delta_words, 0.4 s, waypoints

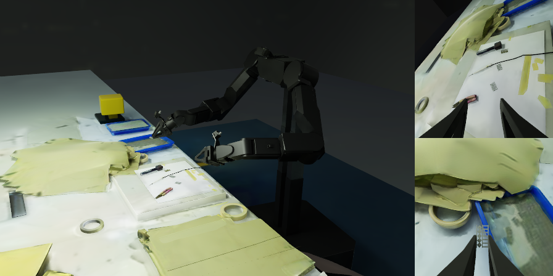R -283 704 1961, -81 58 -12, -25 -15 96, 14. L -30 656 1532, -81 38 45, 59 49 64, 40. Camera 819, 0 34 94, 100 0 0

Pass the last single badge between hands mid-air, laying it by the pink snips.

R right 52 up 22 near 61 tipaway 7 ccw 22 tipleft 15 close 6 L left 33 up 14 away 49 tipnear 9 cw 15 tipleft 5 close 3
